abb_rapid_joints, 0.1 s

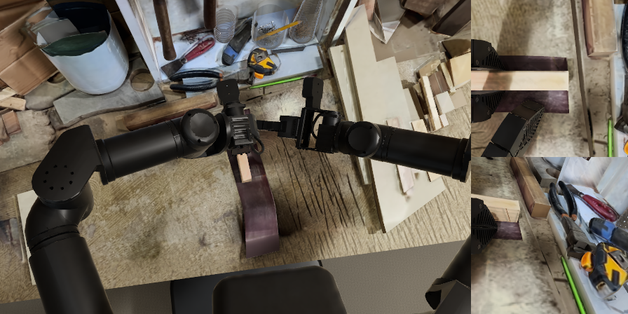R joints -82 -53 113 -103 -140 3 -6, 503 -59 16, 39 67 -63, 5 -70 -71, 0. L joints 90 158 74 -93 165 10 71, 448 -18 27, 8 0 -100, 6 -100 1, 26. Camera 153 32 993, 26 -3 -96, -13 -99 0
T_ROB_R: MoveAbsJ [-81.5,-53.1,113.4,-102.5,-139.5,3.1,-5.7], vmax, fine, tool0;
T_ROB_R: g_MoveTo 0.0;
T_ROB_L: MoveAbsJ [89.9,158.3,74.0,-92.7,165.0,10.2,70.9], vmax, fine, tool0;
T_ROB_L: g_MoveTo 25.9;

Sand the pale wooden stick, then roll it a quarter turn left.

T_ROB_R: MoveAbsJ [-81.4,-53.0,113.6,-102.5,-139.6,3.4,-6.0], vmax, fine, tool0;
T_ROB_R: g_MoveTo 0.4;
T_ROB_L: MoveAbsJ [90.8,157.8,74.7,-92.9,164.1,9.7,71.8], vmax, fine, tool0;
T_ROB_L: g_MoveTo 0.0;
